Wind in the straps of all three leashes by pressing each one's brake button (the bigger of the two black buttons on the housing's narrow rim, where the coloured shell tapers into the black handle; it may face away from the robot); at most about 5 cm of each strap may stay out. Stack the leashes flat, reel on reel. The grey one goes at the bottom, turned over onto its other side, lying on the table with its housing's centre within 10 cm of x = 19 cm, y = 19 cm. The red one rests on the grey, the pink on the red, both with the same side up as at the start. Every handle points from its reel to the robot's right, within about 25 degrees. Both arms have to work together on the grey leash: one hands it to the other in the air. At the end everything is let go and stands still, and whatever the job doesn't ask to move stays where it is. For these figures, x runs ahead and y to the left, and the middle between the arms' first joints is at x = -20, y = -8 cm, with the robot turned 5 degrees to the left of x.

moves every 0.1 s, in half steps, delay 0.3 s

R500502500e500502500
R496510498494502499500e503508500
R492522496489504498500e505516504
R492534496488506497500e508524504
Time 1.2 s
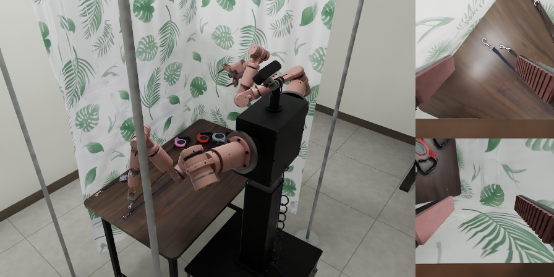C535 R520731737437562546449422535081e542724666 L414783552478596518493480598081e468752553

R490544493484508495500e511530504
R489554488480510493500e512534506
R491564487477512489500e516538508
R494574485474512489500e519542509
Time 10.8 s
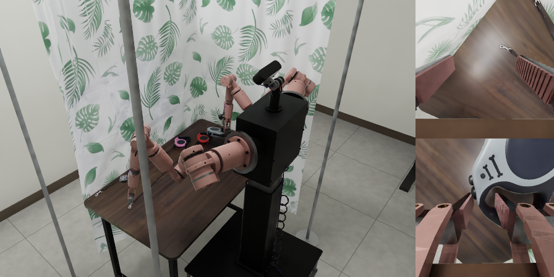C535 R525803699489596474486525596032e564757677 L414783552478596518493480598081e468752553

R414440400446512525490e474466475
R414426400445512526490e474466472
R416412403442512525490e477464472
R422398411442510525490e477464472
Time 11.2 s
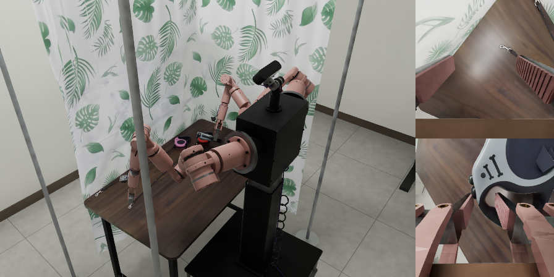C535 R508796679470576442490558581032e558751672 L414783552478596518493480598081e468752553

R429390421445510523490e480466473
R439392433449508522490e484468472
R448396446454506522490e487470475
R459404458457506516490e489474478
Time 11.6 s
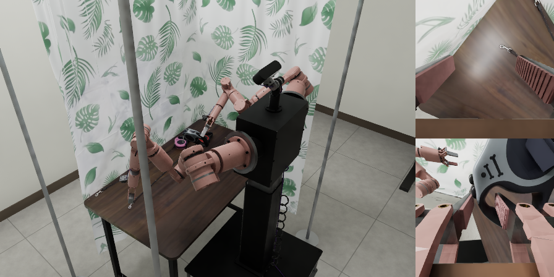C535 R489775659452537420482585550031e553744666 L414783552478596518493480598081e468752553

R470420470465506513490e493480480
R481442481477504509490e495484486
R490468490488500507490e495490494
R495488496e499498498
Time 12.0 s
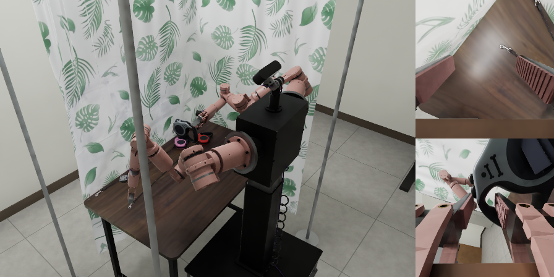C535 R479754648445501417471593521031e550738661 L414783552478596518493480598081e468752553

hold
hold
hold
hold
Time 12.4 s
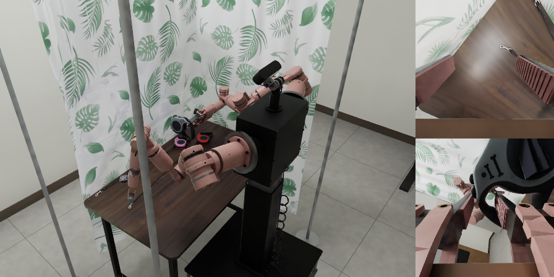C535 R477747645445491417467594512031e549736660 L414783552478596518493480598081e468752553

hold
hold
hold
hold
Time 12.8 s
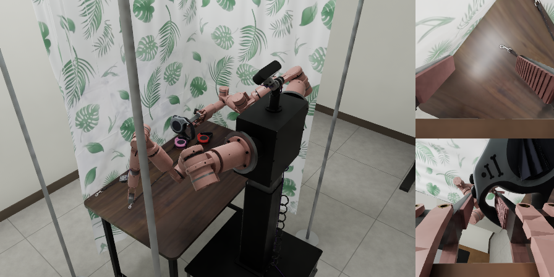C535 R477747645445491417467594512031e550736660 L414783552478596518493480598081e468752553

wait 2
L500500503e500500500
L496502511501506502500e500502497
L491506522502514503500e502506496
L488510534502520503500e502508493
L488512544505524504500e501508492
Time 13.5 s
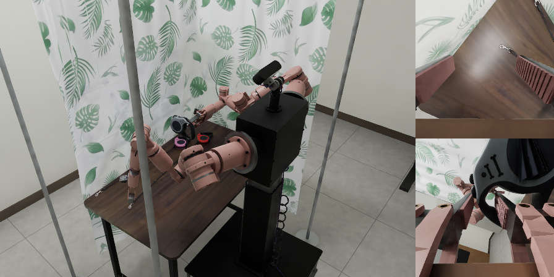C535 R477747645445491417467594512031e550736660 L414783552478596518494480598081e468753553

L490516554508530504500e504510489
L494518566511534504500e504512489
L500520577512536503500e505514486
L510522584514538502500e505516486
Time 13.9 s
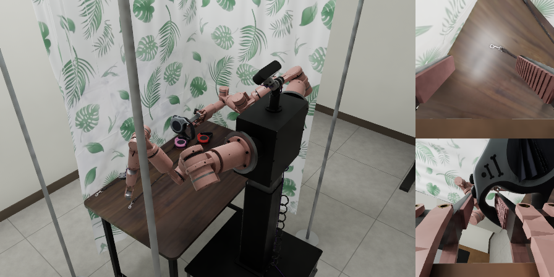C535 R477747645445491417467594512031e550736660 L411785561479594525511476597081e469754552

L522520591517540500500e507516485
L535518598523540498500e505516484
L546516600526540495500e509518481
L558514599527538493500e509518481
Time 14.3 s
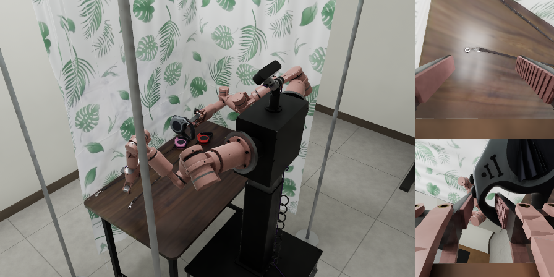C535 R477747645445491417467594512031e550736660 L412790579487590541539467586081e470757549

L568506596528536491500e509518481
L579498591531534487500e510518480
L583490583534530485500e510516480
L586480573534526482500e512516479
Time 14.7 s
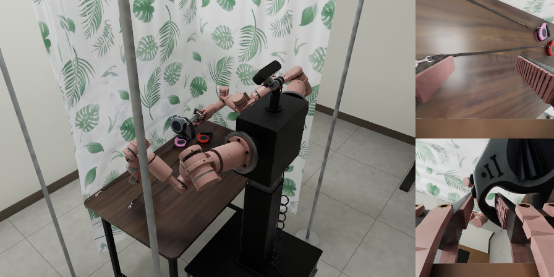C535 R477747645445491417467594512031e550736660 L423792602505580560560449562081e472761545

L586472566535524480500e510516480
L579464556535520480500e509514481
L572458544531514477500e510514480
L563454535529512476500e510512483
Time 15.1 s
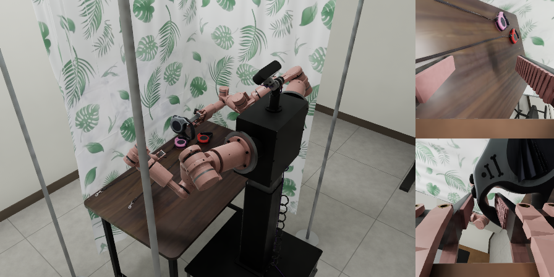C535 R477747645445491417467594512031e550736660 L442788620529559575563429531081e474764541

L554454530528510477500e508510484
L544454522525506479500e508510484
L533458515520504480500e508508487
L526464511517502483500e504506489
